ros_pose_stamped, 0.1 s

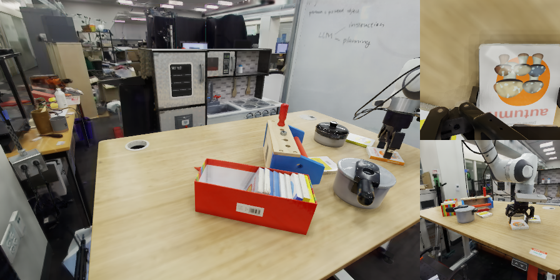R 488 -286 8, -7 13 -99, -55 82 15, 89. Camera 249 639 392, 77 -46 -45, -51 -86 2
pose: {position: {x: 0.4881, y: -0.2860, z: 0.0077}, orientation: {x: 0.290, y: -0.954, z: -0.073, w: 0.015}}
gripper: {position: 0.0886}

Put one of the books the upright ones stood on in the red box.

pose: {position: {x: 0.4774, y: -0.2789, z: 0.0037}, orientation: {x: 0.286, y: -0.957, z: -0.047, w: 0.015}}
gripper: {position: 0.0884}
